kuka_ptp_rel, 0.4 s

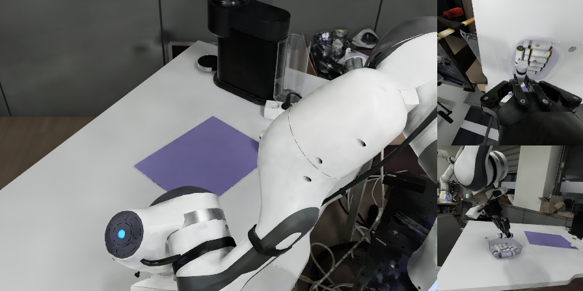R joints 71 36 -34 -113 -6 121 115, 452 251 114, -2 -55 -84, 96 24 -17, 23. Camera 112 762 962, 38 -66 -65, -87 -50 0

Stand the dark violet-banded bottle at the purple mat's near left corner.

PTP_REL {A1 -4.54, A2 -4.45, A3 0.51, A4 -4.58, A5 2.88, A6 6.05, A7 -6.48}
GRIP(0.0)
